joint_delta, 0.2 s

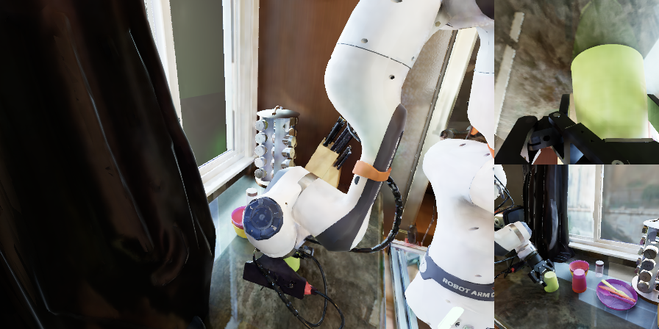R joints 36 11 -14 -150 -51 131 154, 360 19 43, 2 -65 -76, 100 3 -1, 76. Camera 234 544 534, 40 -83 -39, -90 -44 0

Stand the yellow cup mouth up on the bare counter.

R498508497501489509504458
